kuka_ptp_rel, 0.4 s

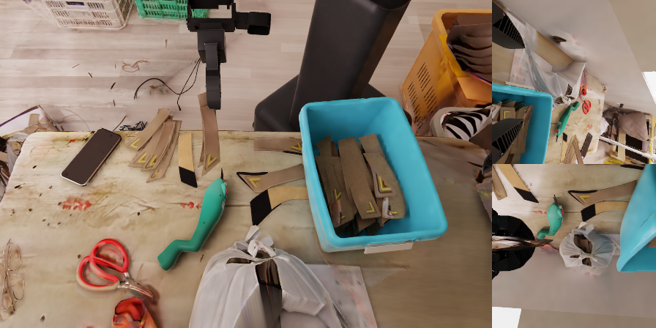R joints 10 -32 21 -113 70 -21 21, 383 -36 194, 58 69 -42, 26 34 91, 8. L joints 37 11 58 -141 7 41 -70, 267 435 319, 75 -32 -57, -41 -91 -2, 94. Camera 609 315 723, -30 -34 -89, -75 67 0

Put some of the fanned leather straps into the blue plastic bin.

R: PTP_REL {A1 -9.23, A2 2.77, A3 6.40, A4 -3.44, A5 -6.32, A6 -6.38, A7 11.46}
R: GRIP(0.0)
